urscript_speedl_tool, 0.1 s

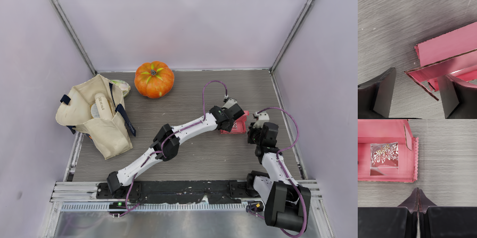R 343 903 437, -2 58 82, 100 0 3, 0. L 199 920 500, 16 79 59, 93 7 -35, 65. Camera 962, -2 87 50, 100 2 0

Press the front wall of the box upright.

speedl(in_tool([0.000, 0.000, 0.000, 0.00, 0.00, 0.00]), a=5) # right
rq_move(255) # right
speedl(in_tool([-0.018, -0.003, 0.021, 0.03, 0.00, -0.03]), a=5) # left
rq_move(67) # left
